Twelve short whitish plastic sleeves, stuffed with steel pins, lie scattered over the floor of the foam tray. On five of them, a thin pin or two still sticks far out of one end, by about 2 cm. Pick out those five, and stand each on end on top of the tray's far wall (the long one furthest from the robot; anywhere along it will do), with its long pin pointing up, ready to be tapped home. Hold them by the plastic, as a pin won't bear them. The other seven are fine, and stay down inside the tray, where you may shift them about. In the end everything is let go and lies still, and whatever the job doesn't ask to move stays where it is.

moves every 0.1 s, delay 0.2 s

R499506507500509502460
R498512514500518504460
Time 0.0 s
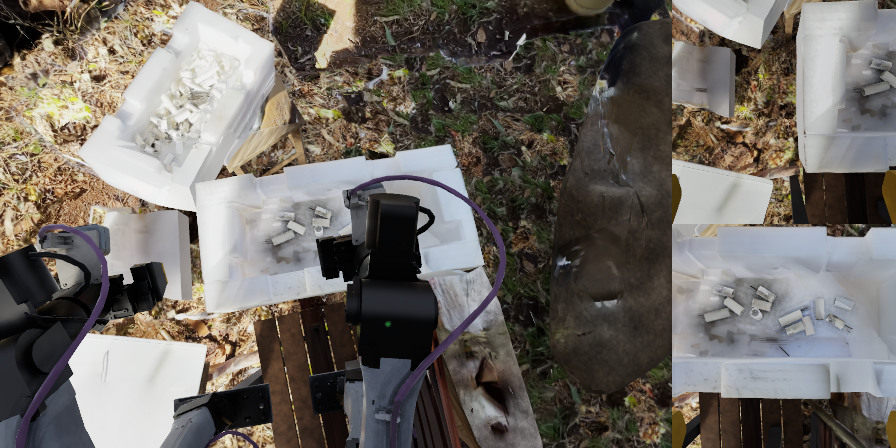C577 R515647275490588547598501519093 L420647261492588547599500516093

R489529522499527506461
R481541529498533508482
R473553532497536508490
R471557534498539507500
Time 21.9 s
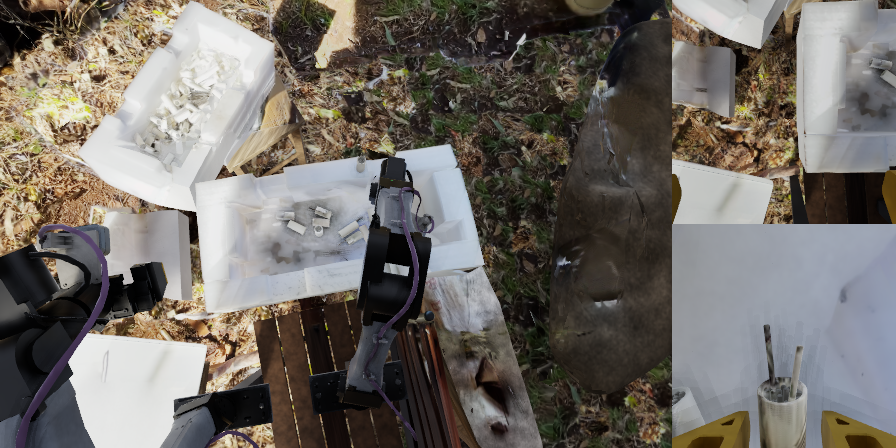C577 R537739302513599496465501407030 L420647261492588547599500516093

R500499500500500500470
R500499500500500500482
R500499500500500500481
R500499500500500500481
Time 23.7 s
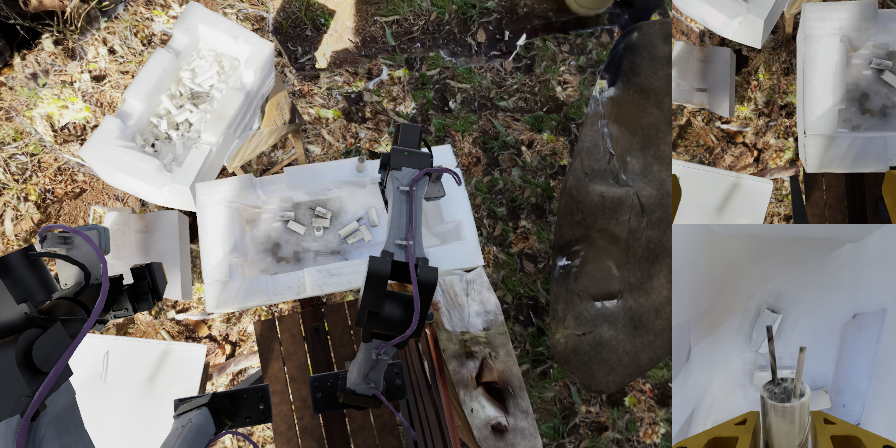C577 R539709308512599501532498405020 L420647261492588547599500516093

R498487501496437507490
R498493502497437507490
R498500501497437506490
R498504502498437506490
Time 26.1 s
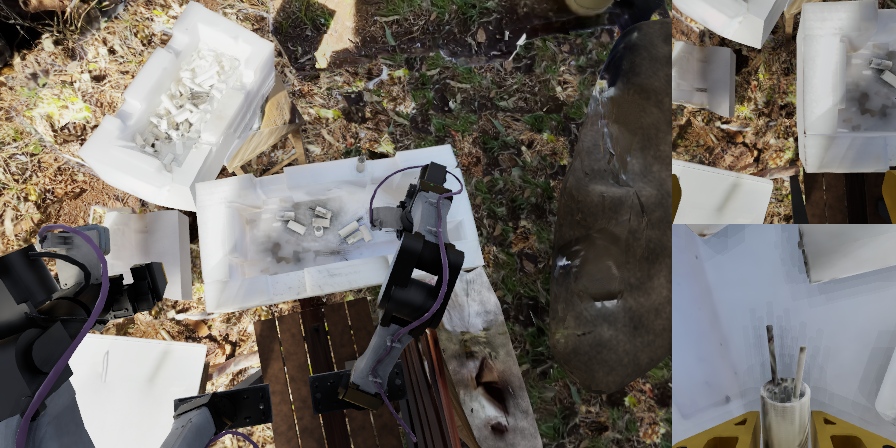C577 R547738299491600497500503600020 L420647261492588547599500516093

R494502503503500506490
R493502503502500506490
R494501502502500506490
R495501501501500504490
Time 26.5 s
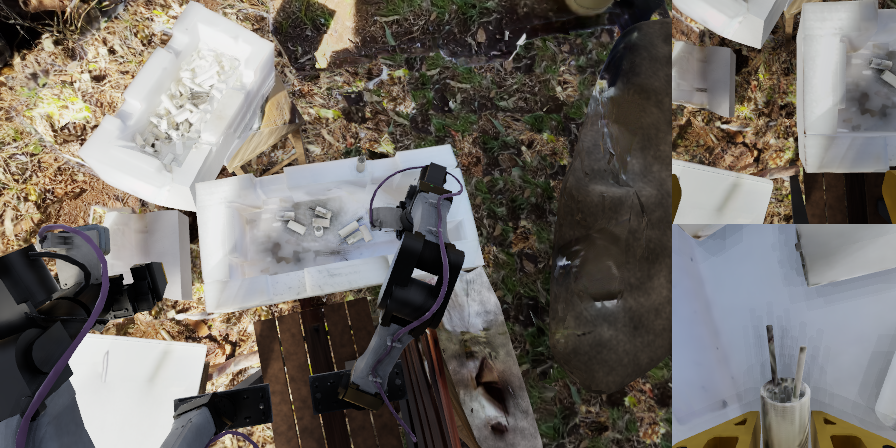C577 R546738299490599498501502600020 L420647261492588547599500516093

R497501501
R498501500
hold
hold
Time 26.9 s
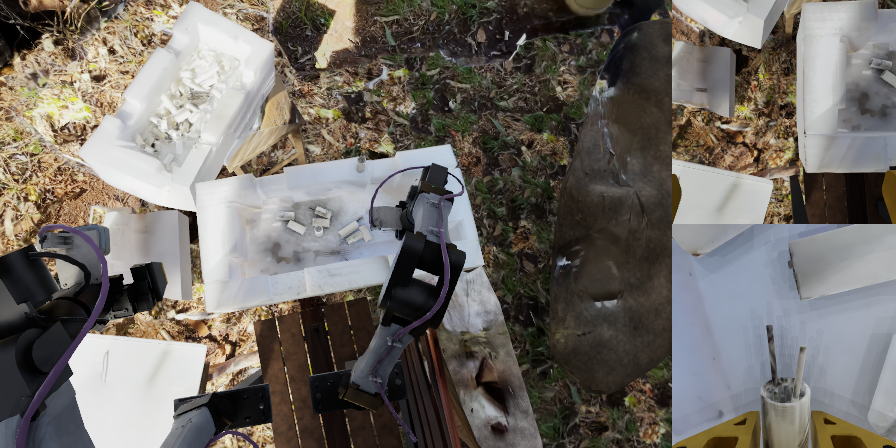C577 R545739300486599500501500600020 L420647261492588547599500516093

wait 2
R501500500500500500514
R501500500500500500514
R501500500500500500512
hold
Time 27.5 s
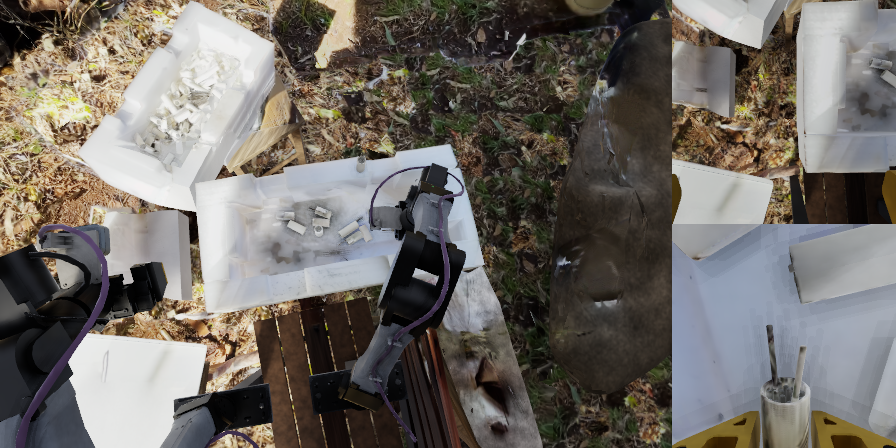C577 R545739300486599500500500600026 L420647261492588547599500516093

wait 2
R504500502500501492500
R508499504501503483500
R506499504501503476500
R501496505502503472500
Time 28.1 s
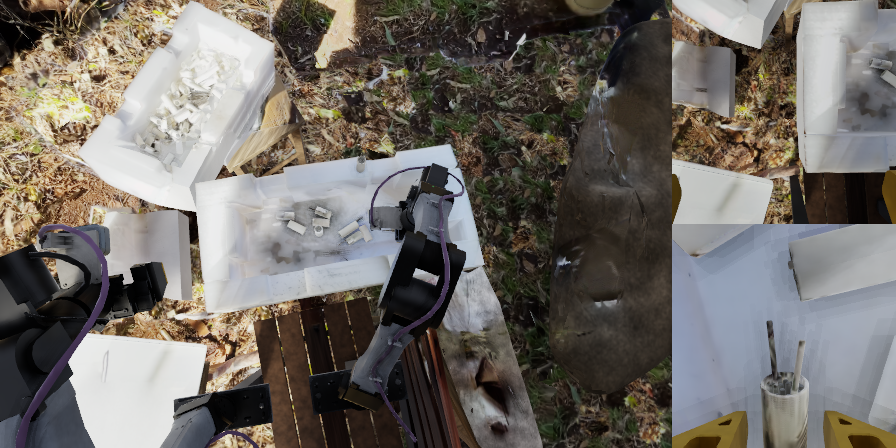C577 R546739300487599500501500600032 L420647261492588547599500516093

R495496505502501477500
R489497503501500485500
R491497502501500491500
R493498501501501495500
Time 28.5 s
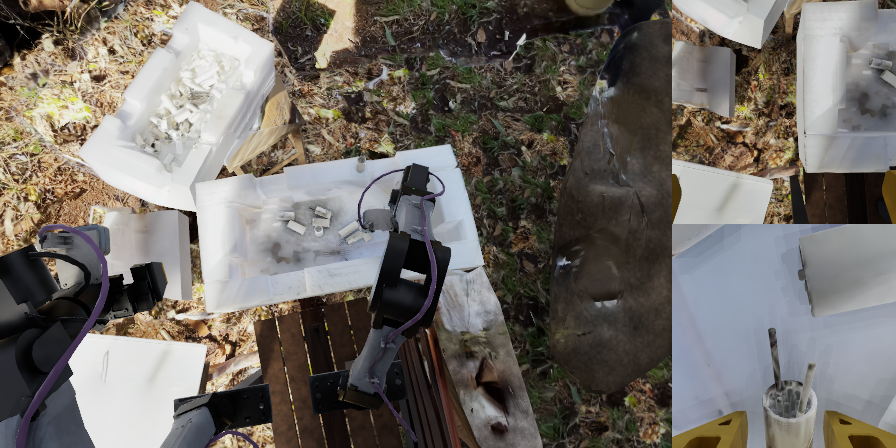C577 R545740300508600498500502600032 L420647261492588547599500516093

R493498501502501498500
R493498501
R493498501
R493498501
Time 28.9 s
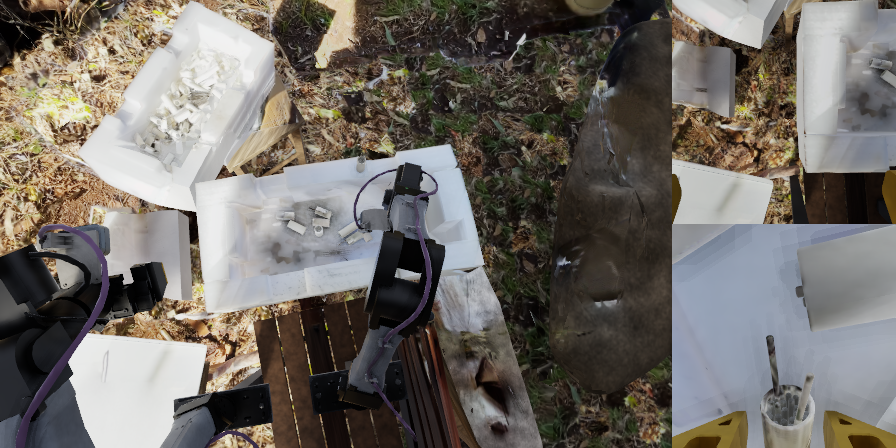C577 R545740300513599498500502600032 L420647261492588547599500516093

R493498501
R493498501
R493498501
R492498501
R493498501
R493498501
R493498501
R493498501501500499468
R493498501501500499467
R493498499500501499482
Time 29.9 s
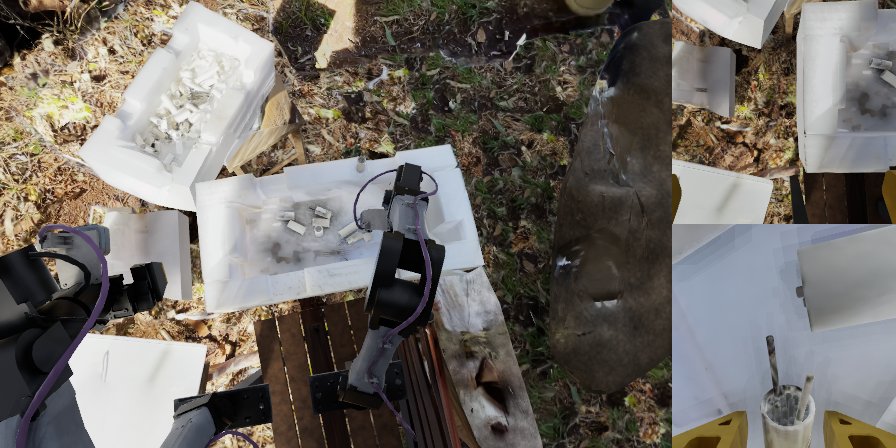C577 R545740300513599499500501600026 L420647261492588547599500516093

R493498500501501499481
R493498500501500499481
R493498500
R495498500
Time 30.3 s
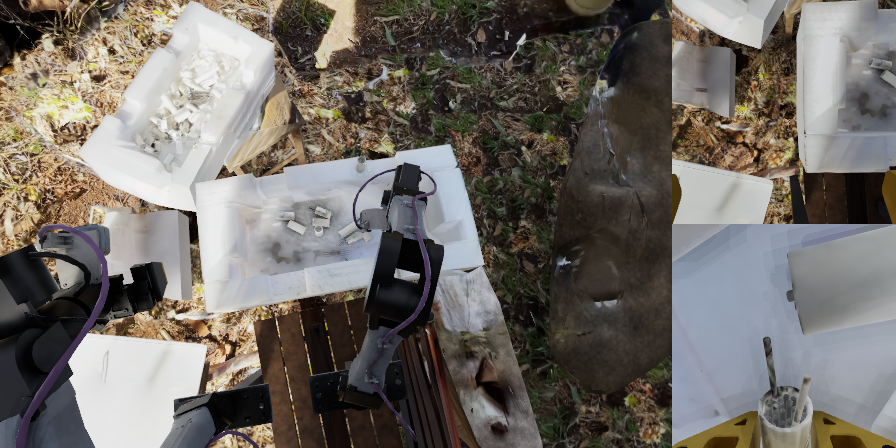C577 R545740300514599499500501600019 L420647261492588547599500516093

R498487507505502501490
R499477514509504501490
R500460527521514503490
R504443540532523504490
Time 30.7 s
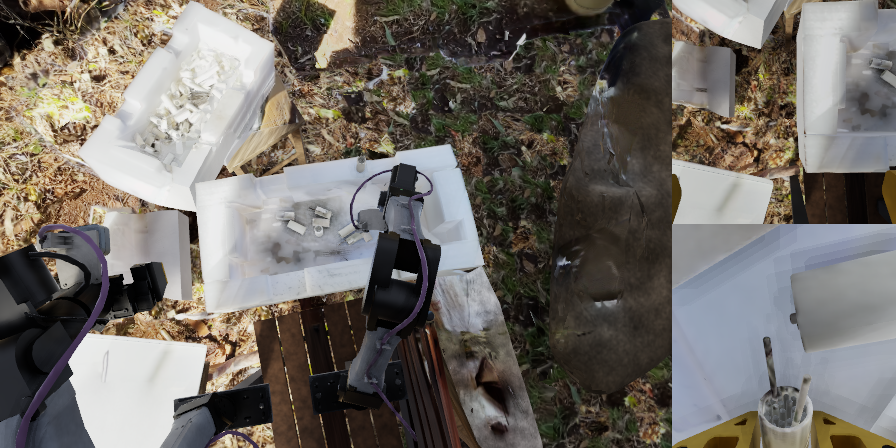C577 R543740300514599500500500600019 L420647261492588547599500516093

R508429550542535508490
R511423557548542512490
R513423555550544518490
R516423553550543522490
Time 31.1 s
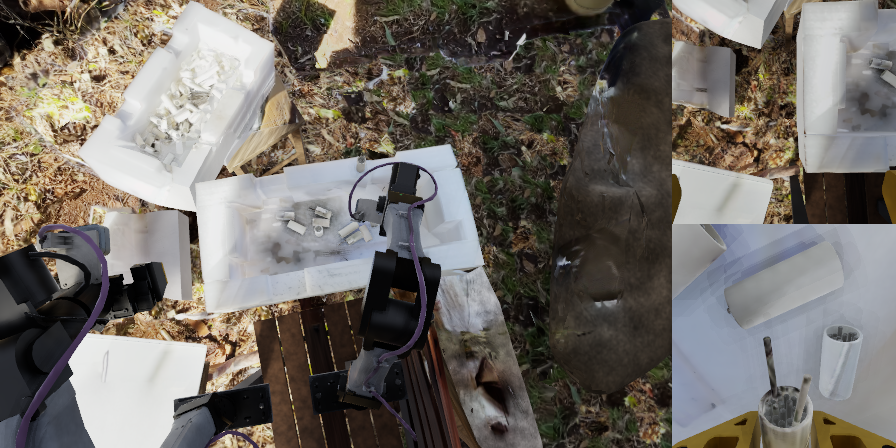C577 R541729305510598519521479596019 L420647261492588547599500516093

R519419552551541526490
R520412554553538528490
R519407553556534531490
R519403552558531533490
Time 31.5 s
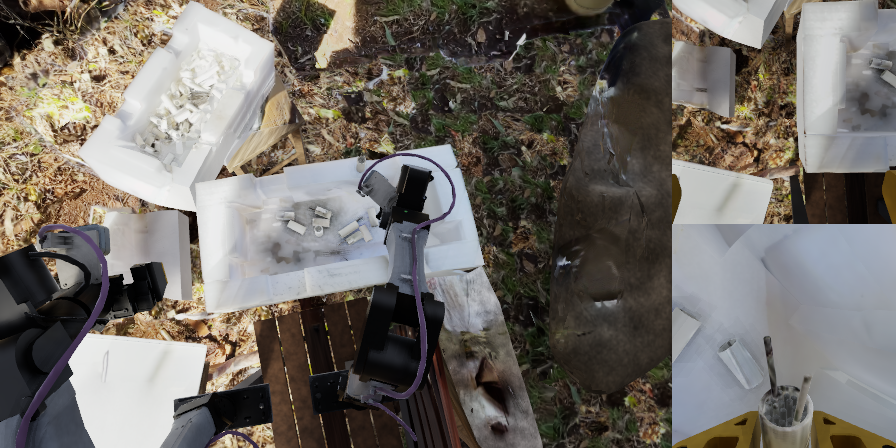C577 R541714314506586551562457566019 L420647261492588547599500516093

R519404549558525535490
R519404547559521535490
R519415543557515534490
R518426538555511532490
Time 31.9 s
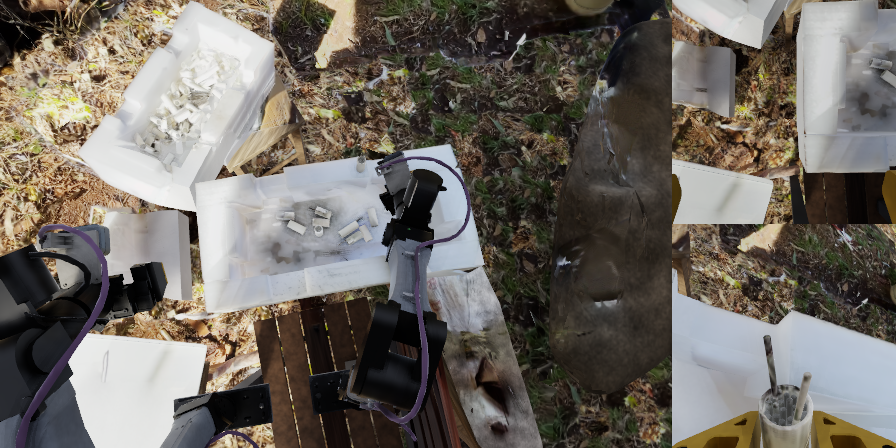C577 R542701324503561579590464525019 L420647261492588547599500516093

R517458532546507526490
R516485524537504522490
R516497515526503513490
R517498510520503507490
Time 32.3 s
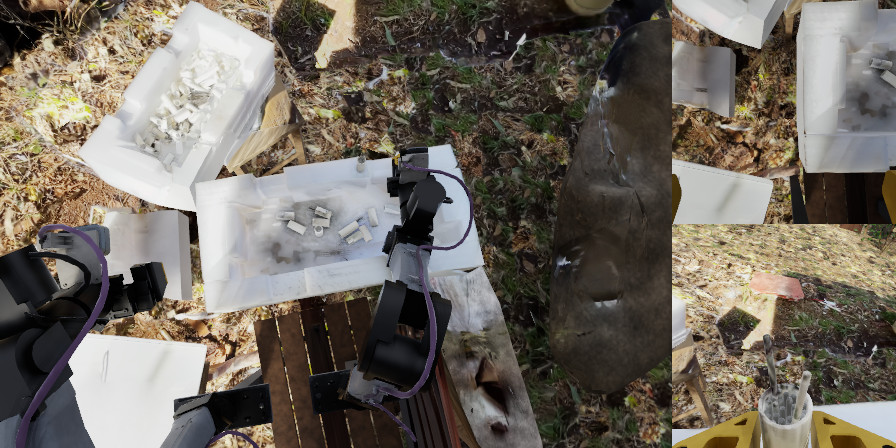C577 R543696333499529596599490504019 L420647261492588547599500516093

R517489507516504501490
R517491506512504498490
R516491505509504497490
R516490504508504497490
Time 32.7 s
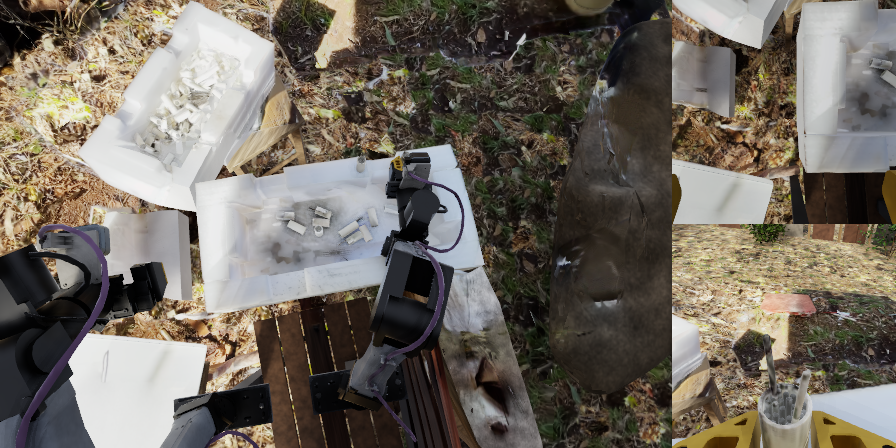C577 R544703335497520598600502503019 L420647261492588547599500516093

R516490503507504498490
R516491503506504498490
R516491503506504498490
R516491503506504498490
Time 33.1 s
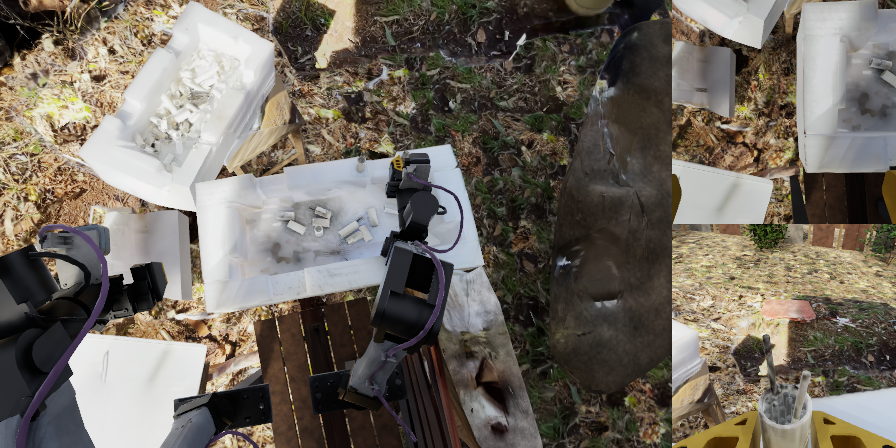C577 R544703335497518598600501503019 L420647261492588547599500516093

R515491503505504498490
R513491503504504498490
R509491504503503498490
R505491504503502498490
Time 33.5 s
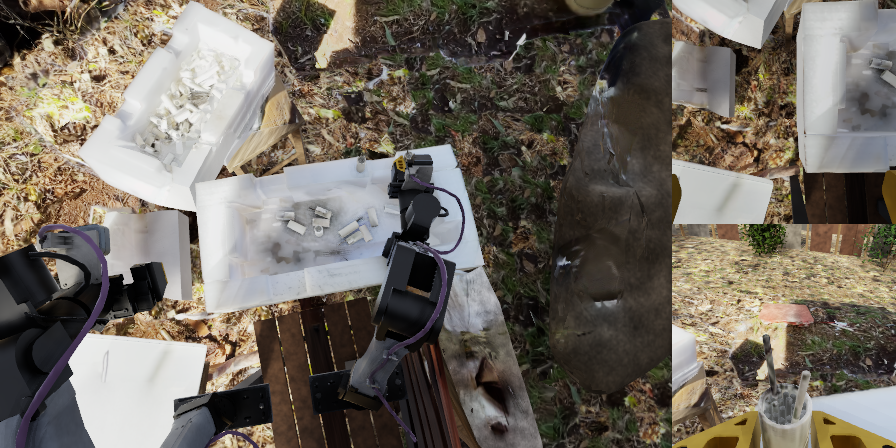C577 R546703335498516599600501502019 L420647261492588547599500516093

R503491504503501498490
R502492503503501498490
R501493502
R500495501
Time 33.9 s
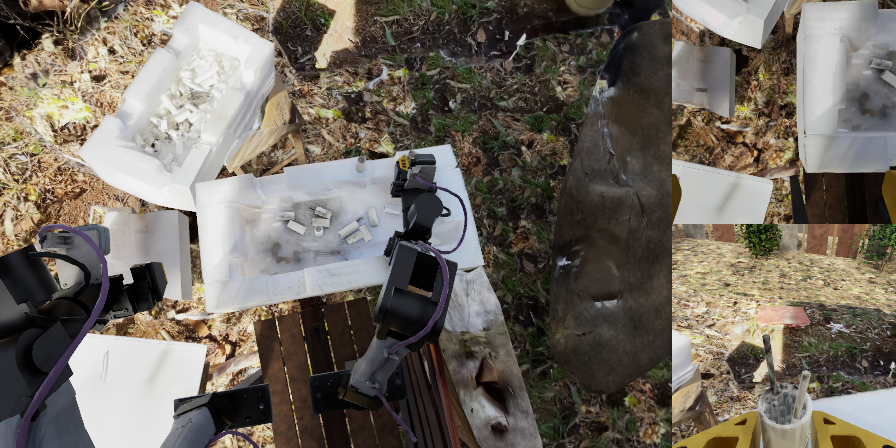C577 R547703336500515599600500500020 L420647261492588547599500516093

R500496500
R499497500
R499498500
hold
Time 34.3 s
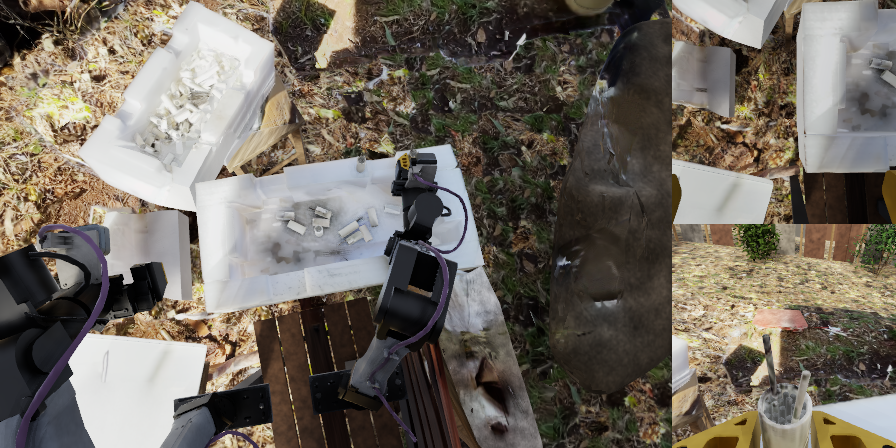C577 R548702336501513599600500499020 L420647261492588547599500516093

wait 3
R499503500
R499506500
R499506500
R499506500
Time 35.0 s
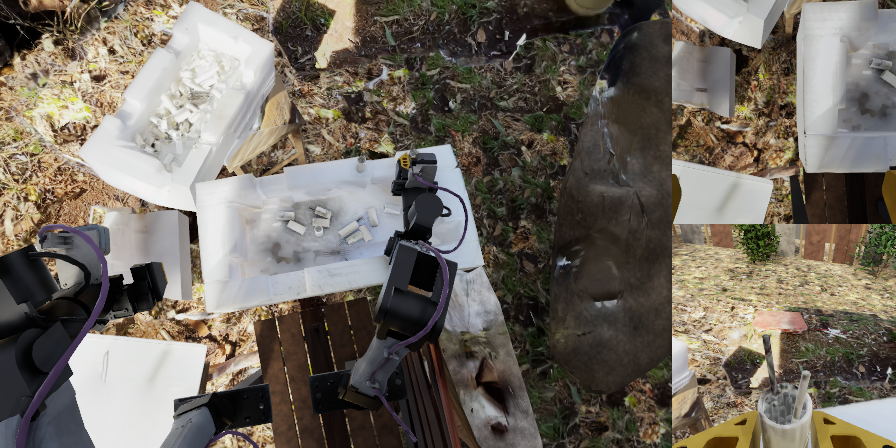C577 R548701336501512599600499499020 L420647261492588547599500516093

R499504500
R499502500
R499503500
R499503500
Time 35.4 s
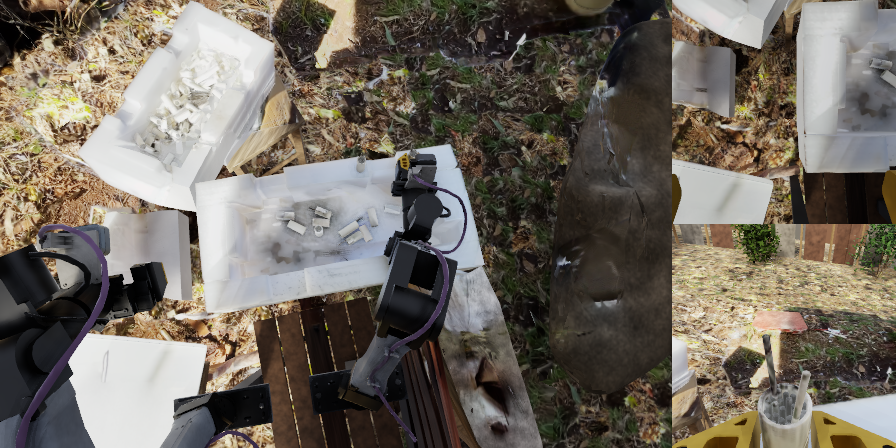C577 R548702336501512599600499499020 L420647261492588547599500516093

hold
hold
hold
hold
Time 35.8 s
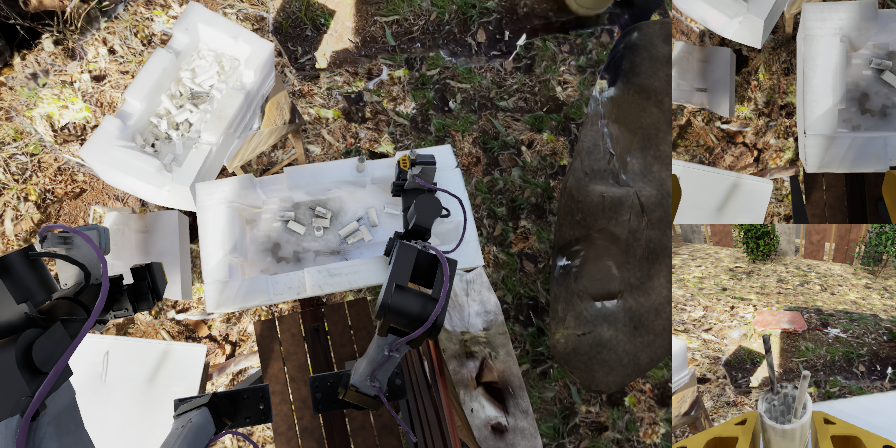C577 R548703336501513599600499499020 L420647261492588547599500516093

R500500500500500500526
R500500500500500500526
R500500500500500501522
hold
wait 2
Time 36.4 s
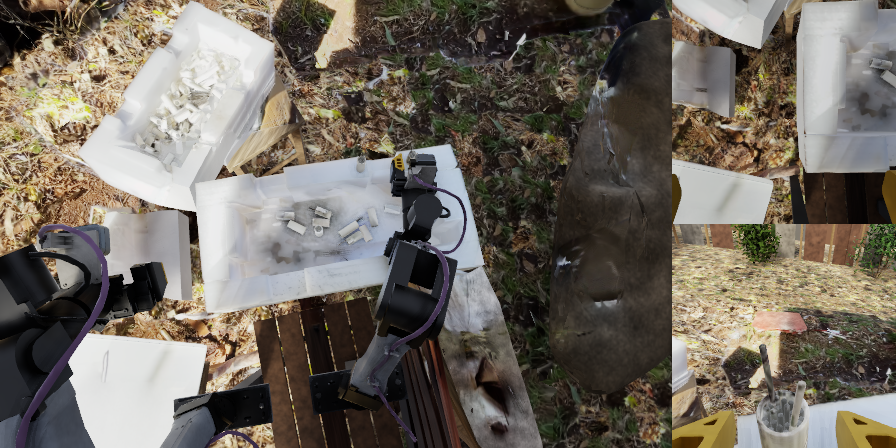C577 R548703336501512599600499499044 L420647261492588547599500516093

R499501493497499502500
R498502485496499503500
R494507474489499511500
R493511464482500519500
R483511459473503529500
R471519455465505538500
R460528453459507541500
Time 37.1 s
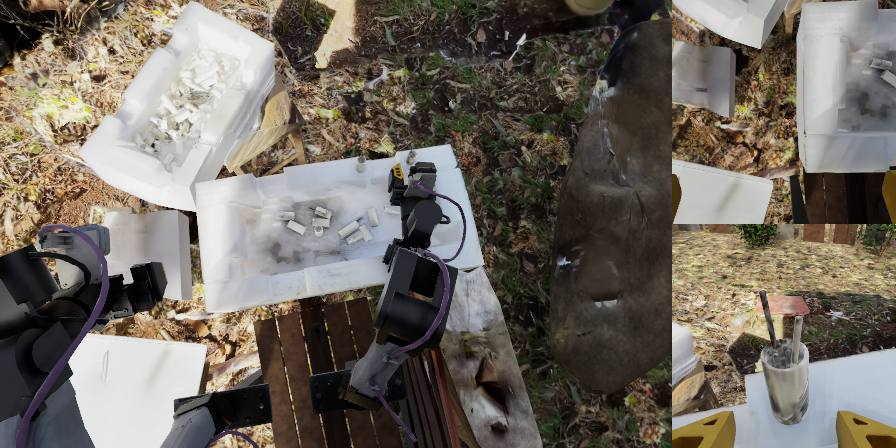C577 R547705330501522598600507497044 L420647261492588547599500516093

R452537450456510541500
R446544448452513538500
R447543446450516534500
R451536446450520528500
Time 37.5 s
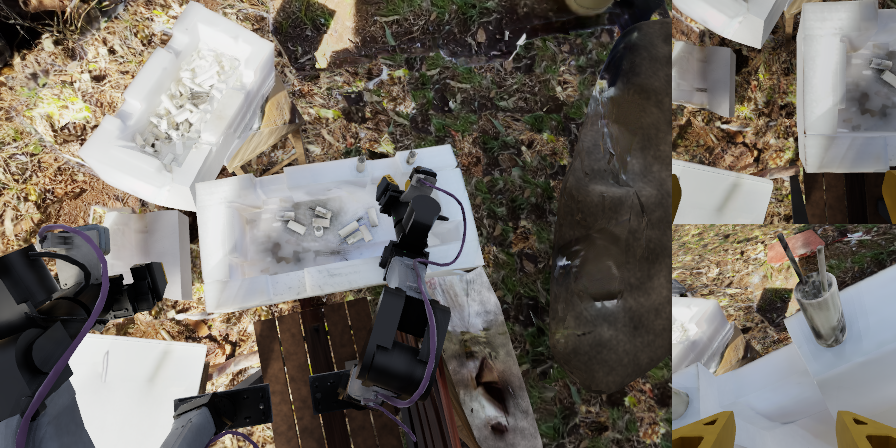C577 R537707321494548587592537486044 L420647261492588547599500516093

R453527448451523523500
R453522446451526516500
R453520444449528511500
R454520442449529505500
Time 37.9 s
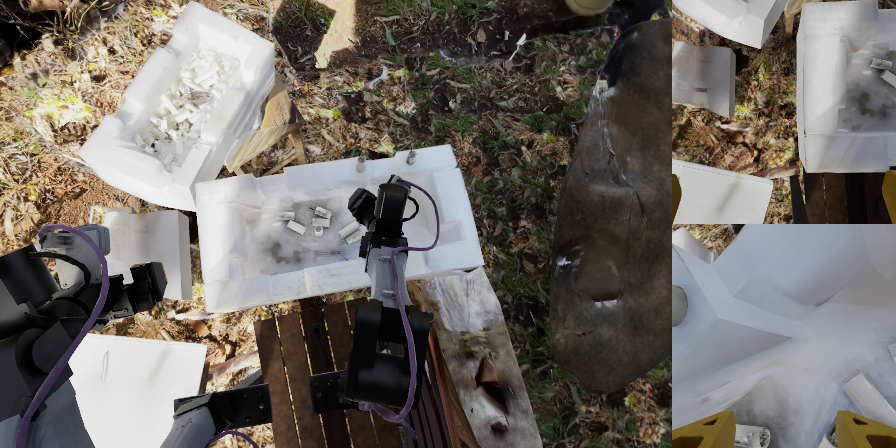C577 R520716311487578561577547456044 L420647261492588547599500516093

R457524440447529499500
R463526442451525494500
R469521446456521490500
R480513460468514491500
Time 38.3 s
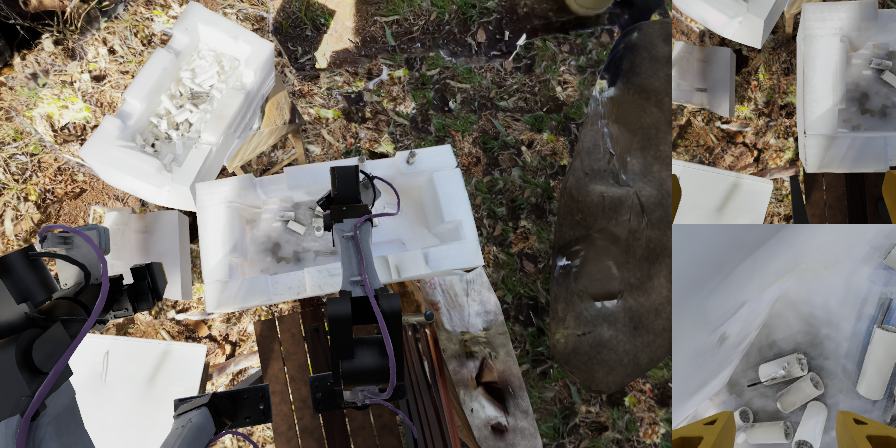C577 R502718307489594531562531428044 L420647261492588547599500516093

R488508471477509492500
R499505473483506493500
R505503473486505494500
R507503471487504495500
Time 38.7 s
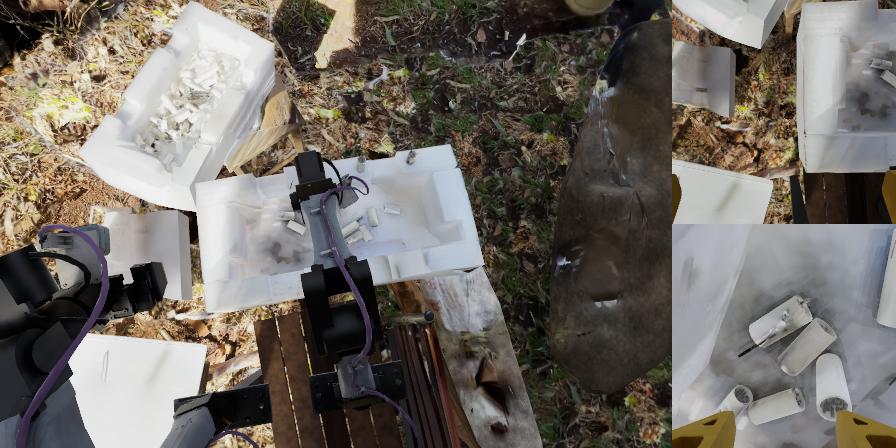C577 R491722305495599512556513418044 L420647261492588547599500516093

R507503473488503495500
R507502474489502495500
R506503474489502495500
R506502476489501496500
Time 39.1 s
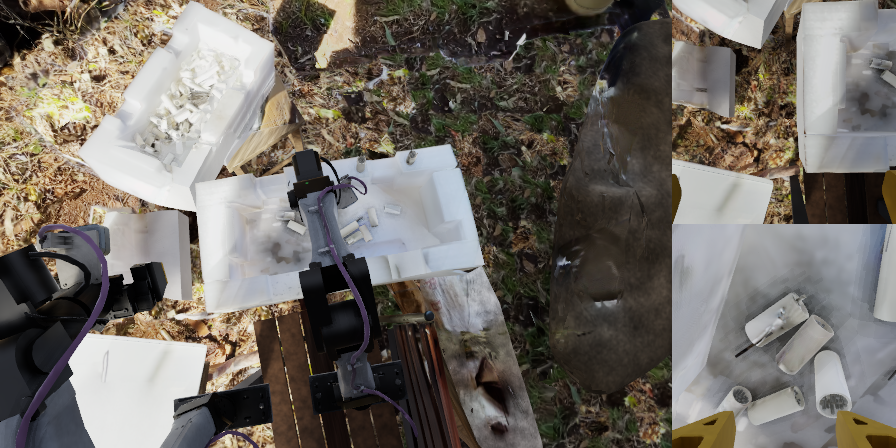C577 R491722304496599510554511416044 L420647261492588547599500516093

R505502479491501497500
R504501483492501498500
R503501488495500498500
R502501492496500499500
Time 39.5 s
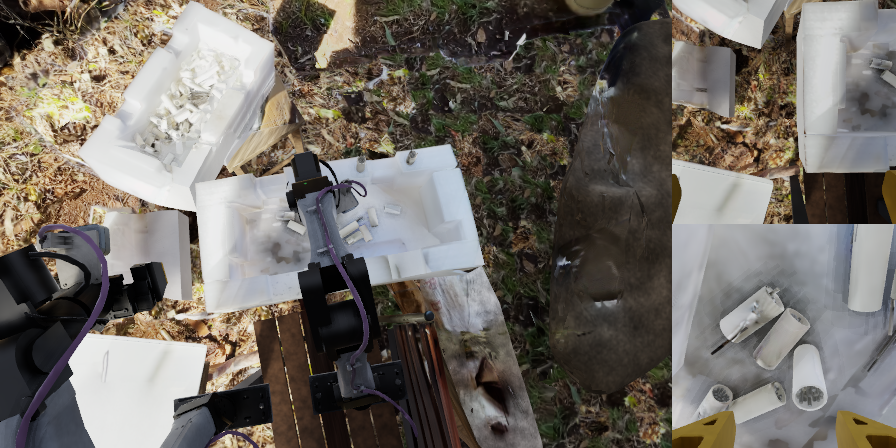C577 R492723300499600505553505415044 L420647261492588547599500516093

R501501496
hold
hold
hold
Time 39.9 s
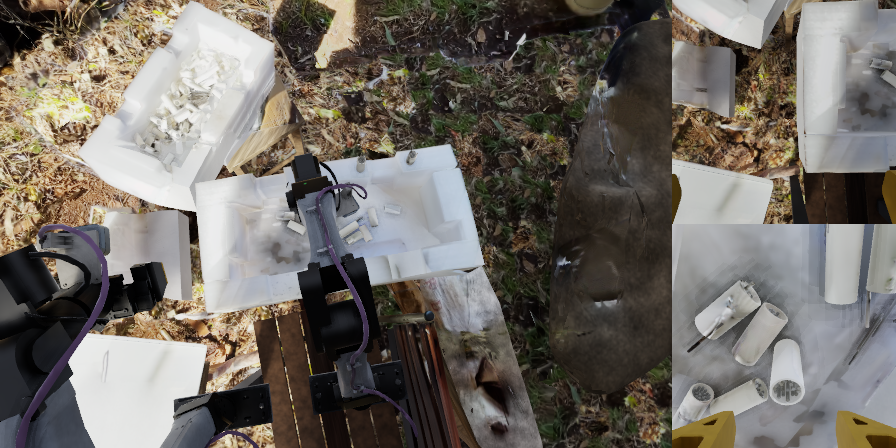C577 R493723298500600500553500415044 L420647261492588547599500516093

hold
hold
R499499502
R499499502
R499499502
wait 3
R499508501
R499517501
R499525501
R498529502
R499527500
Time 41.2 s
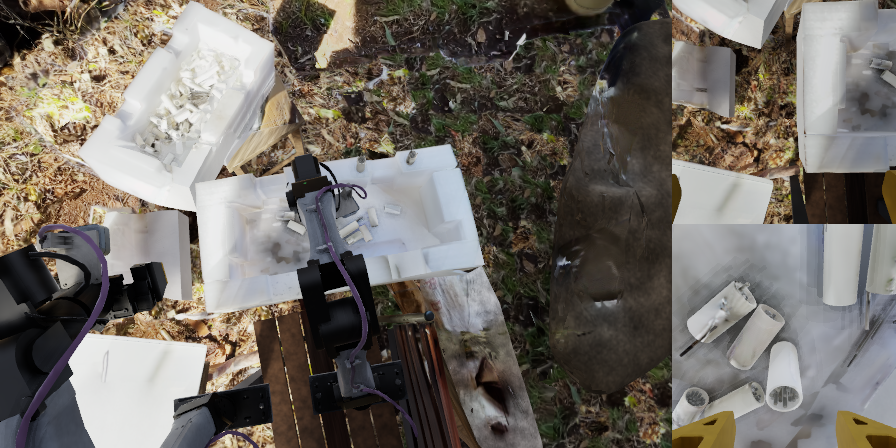C577 R493725297500600499553499415044 L420647261492588547599500516093

R499523500
R498514501
R498509502
R498506501
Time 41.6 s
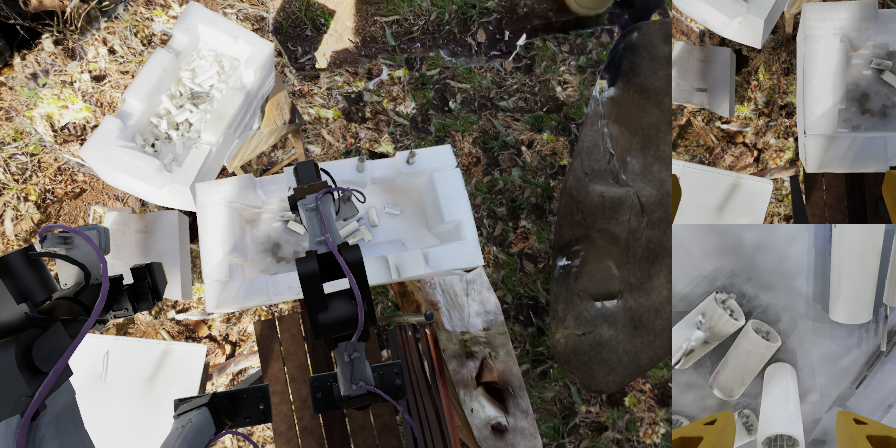C577 R493732297501600498553498415044 L420647261492588547599500516093

R499506500
R499506499
R499506498
R499505498
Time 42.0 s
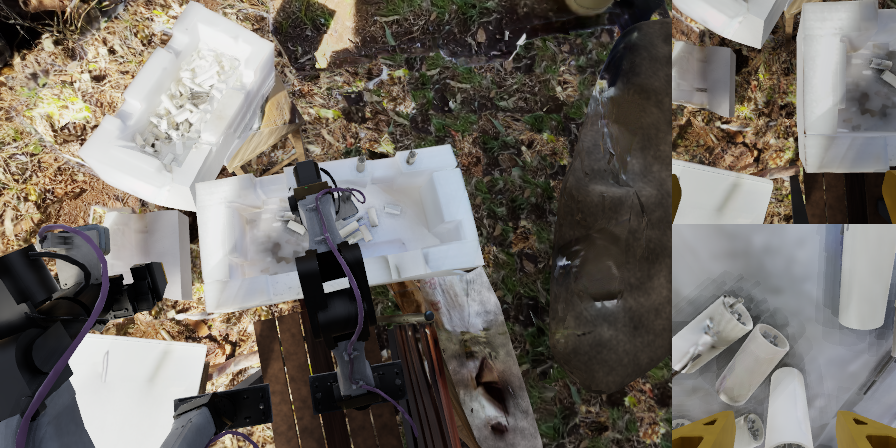C577 R493732298500600499553499415044 L420647261492588547599500516093

R499502500
hold
hold
hold
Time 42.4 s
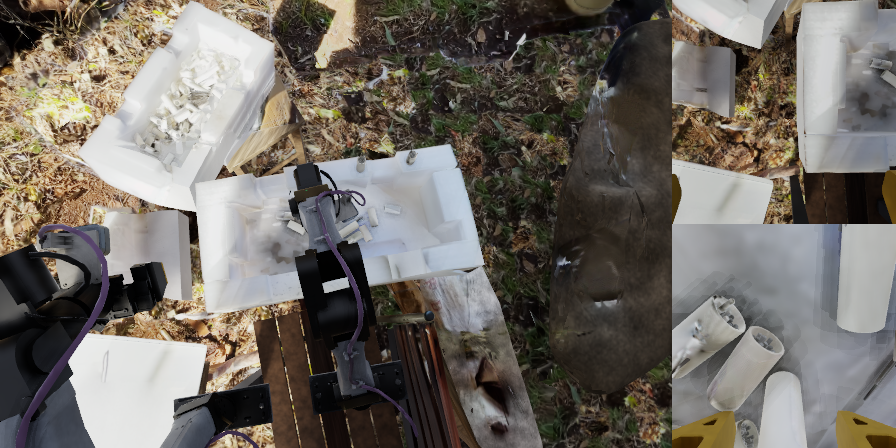C577 R493734297500600500553500415044 L420647261492588547599500516093

hold
hold
R499500499500500500460
R500500499500500500460
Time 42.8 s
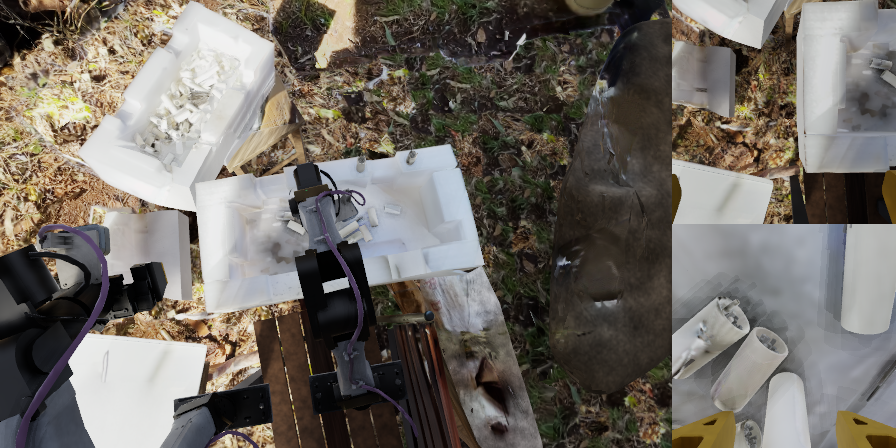C577 R493734298500600500553500415044 L420647261492588547599500516093

R500500499500500500476
R500500499500500500481
R500500499500500500481
R500500499500500500481
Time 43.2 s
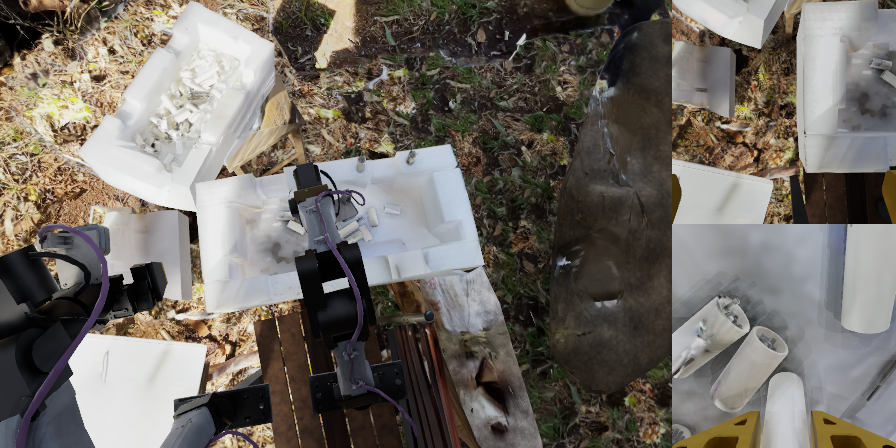C577 R492734297500600500553500415020 L420647261492588547599500516093

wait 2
R498491494499502500490
R495483487497504500490
R476476478498505500490
R458469470499505500490
R444475475501503501490
R440485486503503501490
R453497495502503501490
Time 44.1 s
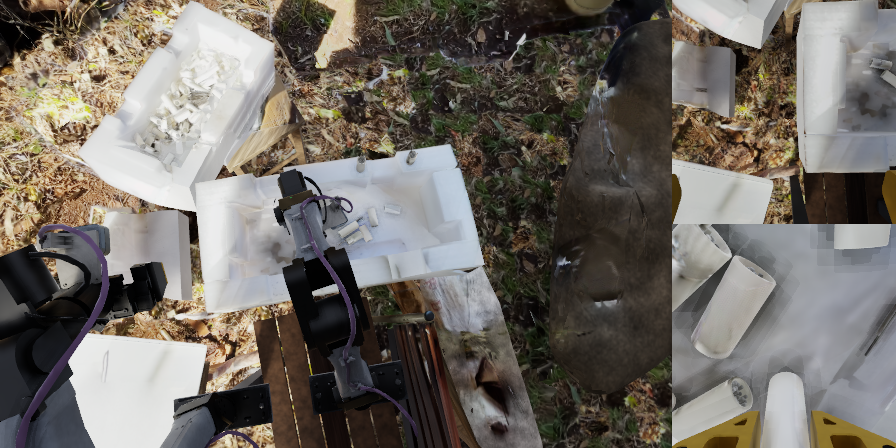C577 R483732292501600499552499415020 L420647261492588547599500516093

R463503504502502501490
R480509507
R491512506499502500490
R496506507
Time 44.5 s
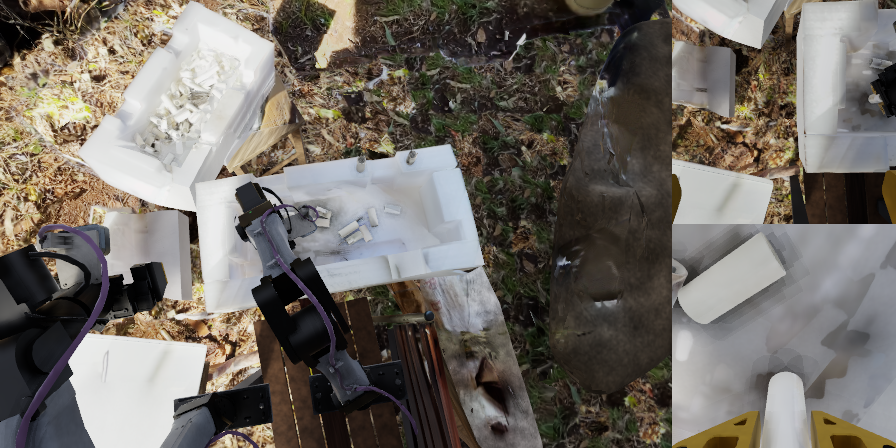C577 R468731287500600500554500416020 L420647261492588547599500516093

R496501508
R496501508
R496501508
R497501508
R497501508
R497501506
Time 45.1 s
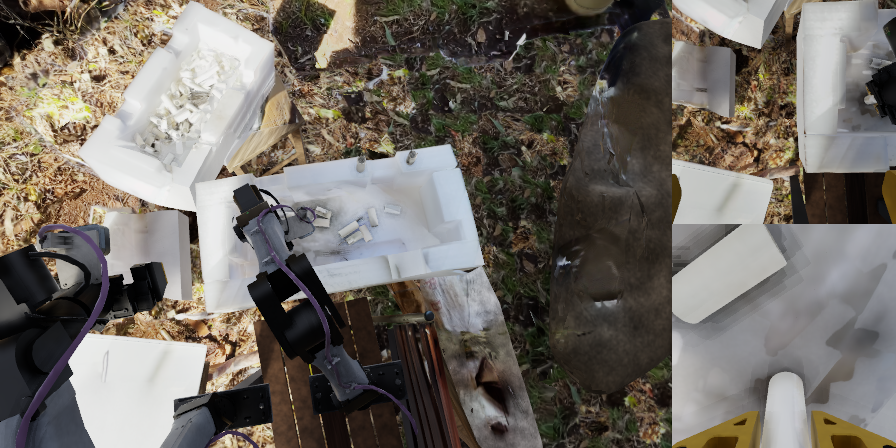C577 R467733287501600499553499415020 L420647261492588547599500516093

R498500505
R499501503
R499501503
R499501502
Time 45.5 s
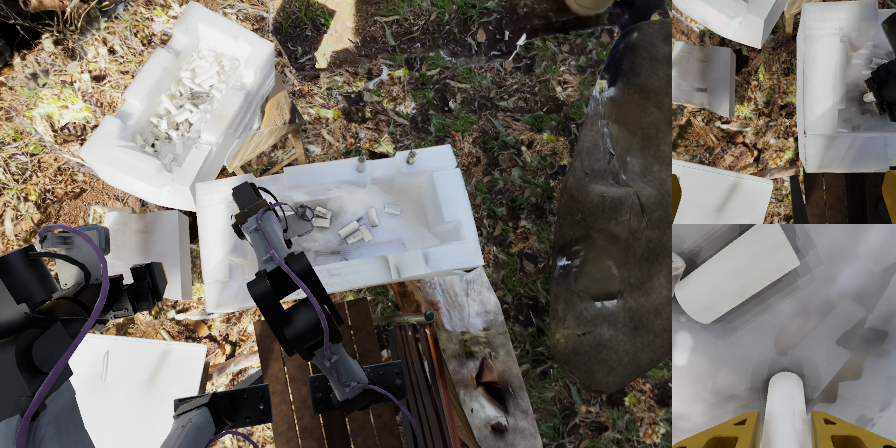C577 R466733288501600499553499415020 L420647261492588547599500516093

hold
R500501501501500500528
R500500500501500500528
R501500500500500500523
R502497497
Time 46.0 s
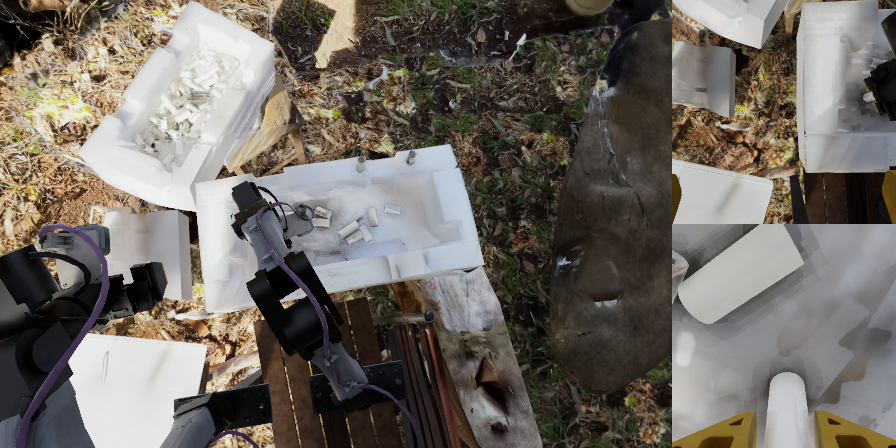C577 R466734289500600500553500415035 L420647261492588547599500516093

R502496497
R502496496
R505489493498499498500
R507481490496498497500
R513470494497496496500
R519459501499494496500
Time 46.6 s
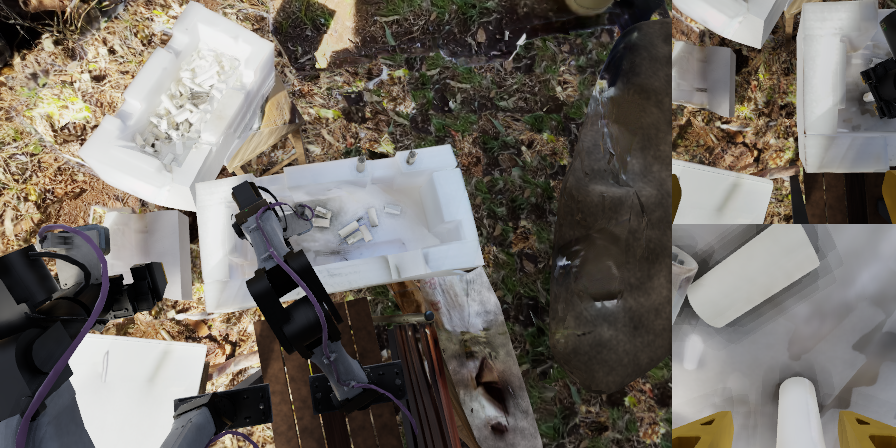C577 R466735289500600500553500415046 L420647261492588547599500516093

R542459515503492494500
R566463526505491491500
R586474528503491488500
R594483524501491486500
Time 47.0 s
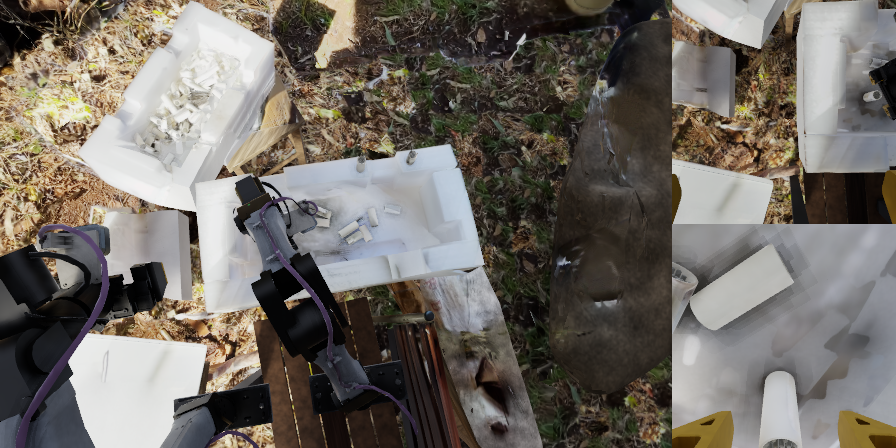C577 R471729290502600498554497416046 L420647261492588547599500516093

R585489517499492486500
R574492514499492487500
R554496508498494490500
R539499505497496492500
